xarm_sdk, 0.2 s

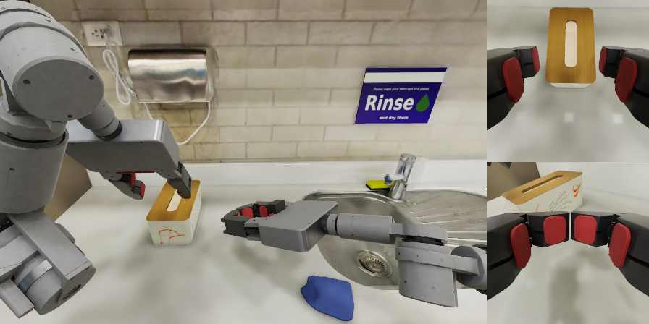R 666 25 86, 60 70 -39, 70 -69 -16, 1. L 661 213 180, 59 0 -81, -4 -100 -2, 106. Base. Camera 124 -1 529, 90 -1 -44, -2 -100 -1
right.set_servo_cartesian([666.3, 25.2, 86.0, -157.7, -64.9, 25.2])
right.set_gripper_position(9)
left.set_servo_cartesian([660.8, 212.8, 179.5, -178.5, -36.3, -3.0])
left.set_gripper_position(850)
base.move(0.0, 0.0, 0.0)

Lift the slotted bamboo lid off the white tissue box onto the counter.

right.set_servo_cartesian([666.4, 25.2, 86.2, -157.7, -64.9, 25.2])
right.set_gripper_position(0)
left.set_servo_cartesian([660.8, 212.7, 179.7, -178.5, -36.4, -3.1])
base.move(9.3, 3.5, 0.0)
